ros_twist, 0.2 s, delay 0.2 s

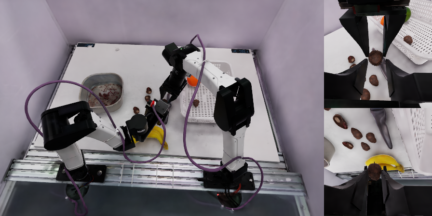R 300 -37 136, 1 21 -98, -48 -85 -19, 30. L 277 -23 123, 87 -48 -3, -48 -85 -22, 41. Camera -164 -49 821, 52 3 -85, 5 -100 -1

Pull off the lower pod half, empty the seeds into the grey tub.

right_twist: {linear: {x: 0.001, y: -0.003, z: 0.004}, angular: {x: -0.02, y: 0.01, z: -0.02}}
right_gripper: {position: 0.025}
left_twist: {linear: {x: 0.007, y: -0.001, z: 0.000}, angular: {x: 0.00, y: 0.00, z: 0.00}}
left_gripper: {position: 0.040}
